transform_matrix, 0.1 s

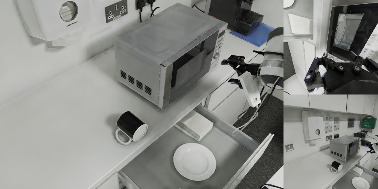R 519 -199 158, 86 1 -51, 49 23 84, 88. Camera 93 579 848, 55 -44 -71, -62 -78 0
matrix: -0.121 0.493 0.862 0.519 0.973 0.229 0.005 -0.199 -0.194 0.839 -0.507 0.158; gripper: 0.088

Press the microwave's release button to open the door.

matrix: -0.310 0.411 0.857 0.532 0.800 0.601 0.001 -0.281 -0.514 0.686 -0.515 0.140
